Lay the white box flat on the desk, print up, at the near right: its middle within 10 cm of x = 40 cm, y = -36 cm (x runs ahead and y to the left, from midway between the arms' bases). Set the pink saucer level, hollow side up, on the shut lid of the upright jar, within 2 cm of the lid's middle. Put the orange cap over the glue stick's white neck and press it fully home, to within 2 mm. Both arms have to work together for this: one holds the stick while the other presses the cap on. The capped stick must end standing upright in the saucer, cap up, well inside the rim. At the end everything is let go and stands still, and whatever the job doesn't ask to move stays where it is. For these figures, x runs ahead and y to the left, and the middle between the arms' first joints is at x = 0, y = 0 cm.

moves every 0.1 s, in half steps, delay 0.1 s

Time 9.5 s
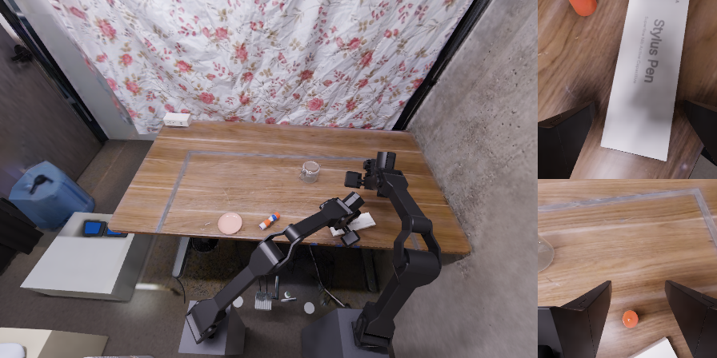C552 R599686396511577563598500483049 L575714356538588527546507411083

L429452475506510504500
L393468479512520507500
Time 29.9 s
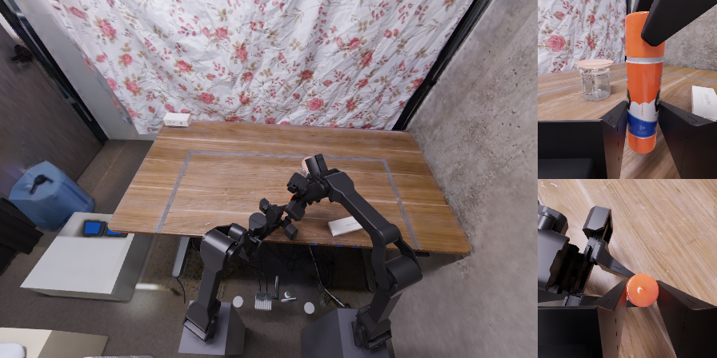C552 R522681366455584530553498585022 L528696368573502568568498427023

R504516496
R502510496
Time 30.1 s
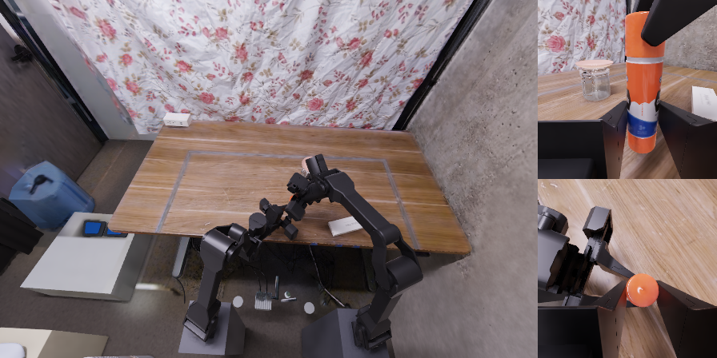C552 R522681366455584530553498585022 L528696368573502568568498427023

R504498494
R504486496
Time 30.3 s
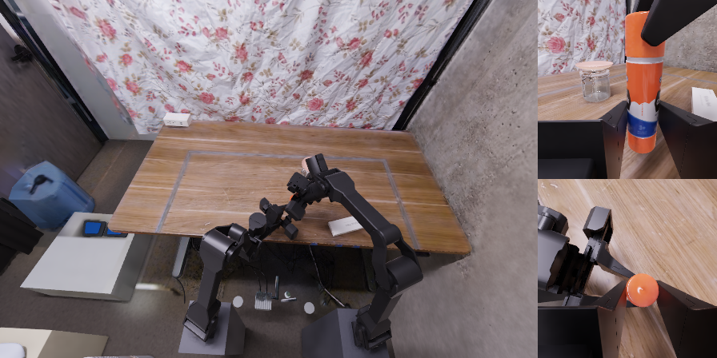C552 R522680366456585530553498585022 L528695368573501568568498427023

R504482496
R504478498
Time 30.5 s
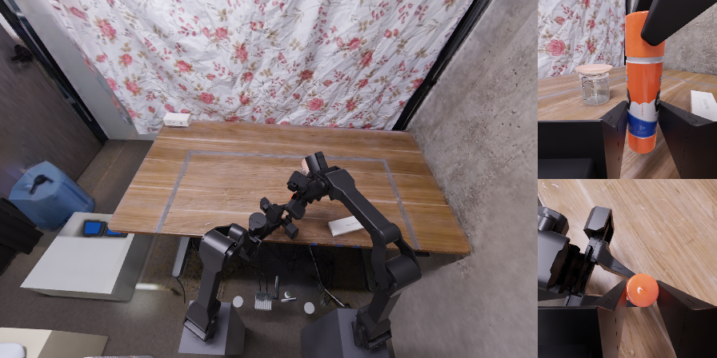C552 R522677366457586528553499585022 L528692368574498567567498426023

R502484498 L498508500
R500490498 L496510502
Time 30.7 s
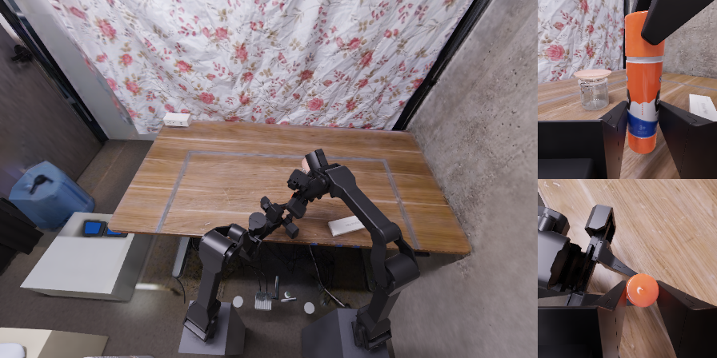C552 R523676365458587527553499585022 L529691368574496567567499426023

L496512500
L498512500
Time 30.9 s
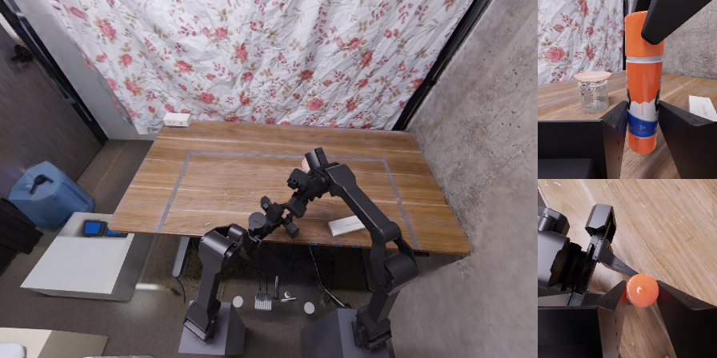C552 R523676365458587527553499585022 L529691368574496567567499426023

L498510500
L500506500
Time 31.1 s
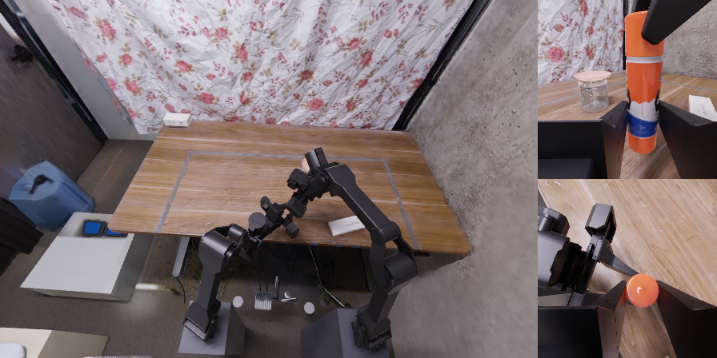C552 R523677365459587526553500585022 L529692368574497567567499426023

L500504500
L500504500
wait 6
R500500500500500500527
R500498500502500500527
R500500500500500500525
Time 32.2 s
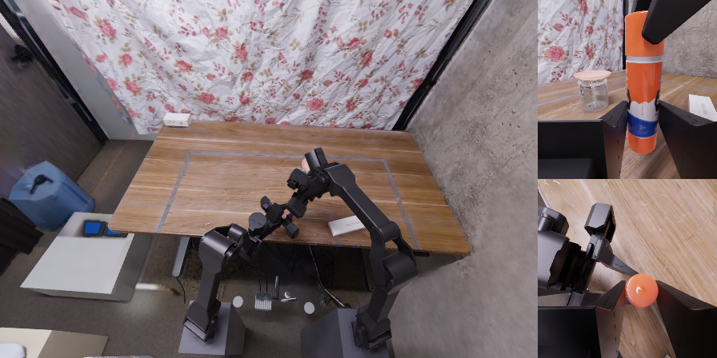C552 R523676365459587527554499584044 L529692368574497567567499426023

hold
R504490498
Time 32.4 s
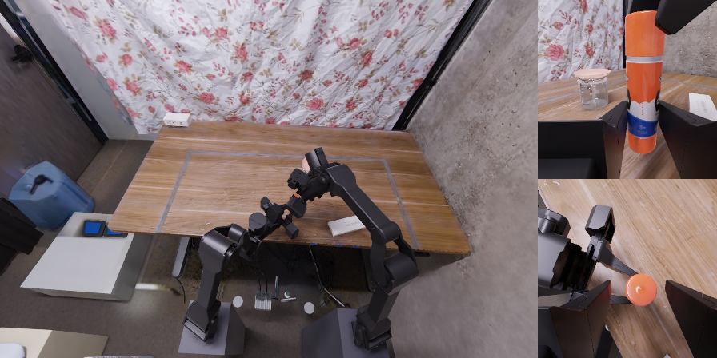C552 R523676365459587527554499584049 L529692368574498567567499426023

R508482494
R527468481502502498500 L507494520500496500490
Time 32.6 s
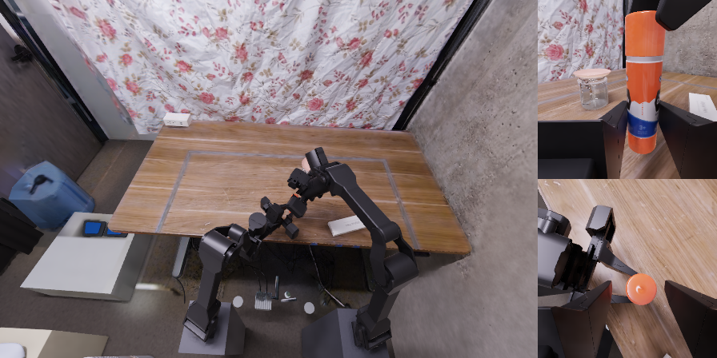C552 R524675365459587526554500584049 L529692368574498567567499426023

R547462470504506494500 L518488539500494500490
R568480455505512488500 L534478581498486500490
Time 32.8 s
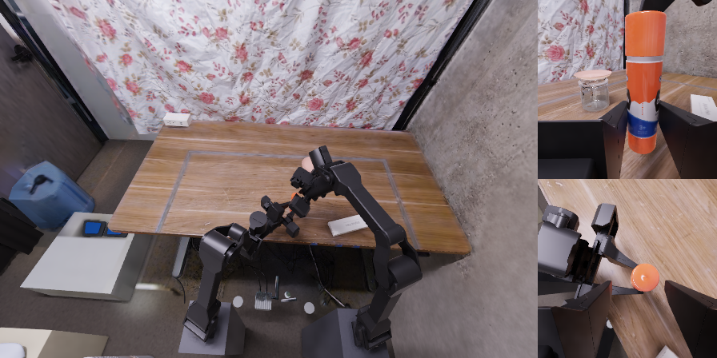C552 R528670362460587528555498583049 L530691372573497568568499427023

R582500446505518484500 L547472610498480500490
R564510457505514486500 L556464628500476500490
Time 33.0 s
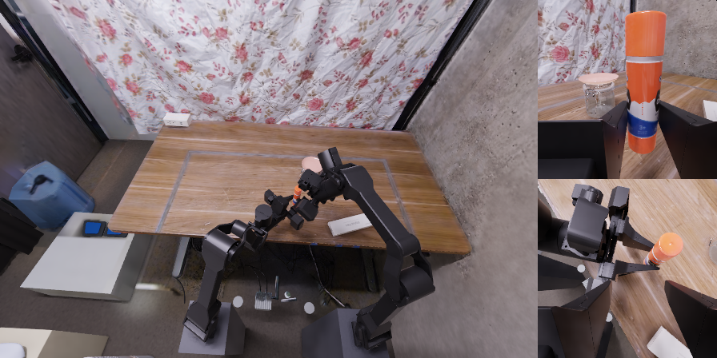C552 R536670357467589532559493580049 L535689383568498573573499432023

R539506472504510490500 L556464630500474500490
R518504489502506496500 L558466632500476498490
